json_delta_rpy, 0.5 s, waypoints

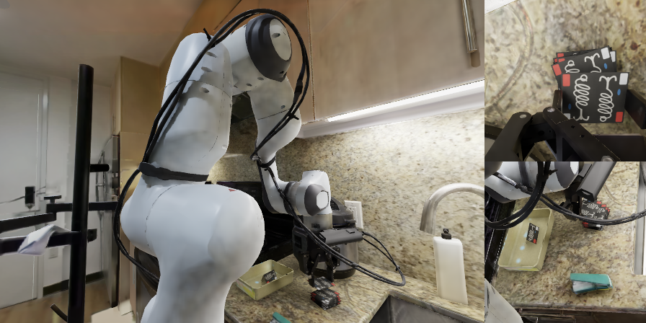R 464 84 56, 1 0 -100, -95 32 -1, 64. Camera -100 -287 404, 59 80 6, 81 -59 -4

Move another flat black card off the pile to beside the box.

{"arm": {"position": {"x": -56.5, "y": 41.4, "z": 10.0}, "rotation": {"roll": -0.2, "pitch": 0.0, "yaw": -24.8}, "grip": 0.69}}
